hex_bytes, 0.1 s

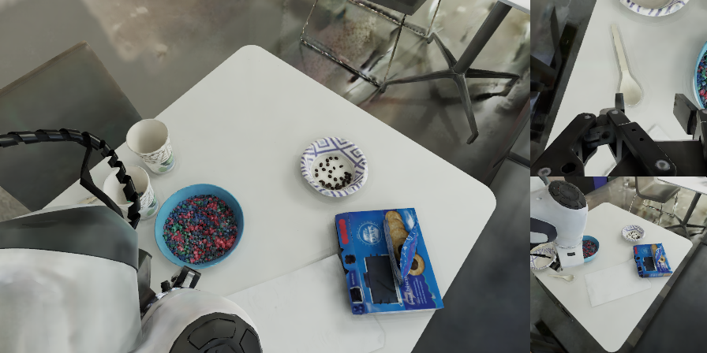R -162 558 53, -39 90 19, 40 -2 92, 52. Camera 702, 0 89 46, 100 0 0

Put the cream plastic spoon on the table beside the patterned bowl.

8007FF7FB800800800691
